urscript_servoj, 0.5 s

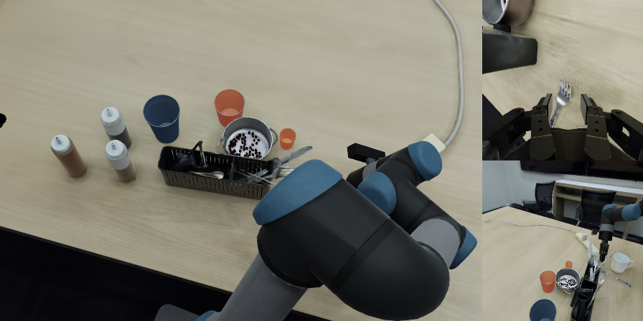R joints -200 -62 116 -116 -67 -52, 470 72 63, -26 52 -82, 36 -73 -58, 36. Camera -26 52 1360, 36 17 -92, 42 -91 0
servoj([-3.4973, -1.0832, 2.0235, -2.0321, -1.1626, -0.9140])
rq_move(146)

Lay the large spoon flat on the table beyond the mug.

servoj([-3.2188, -1.2822, 1.8689, -1.7884, -1.5472, -1.0186])
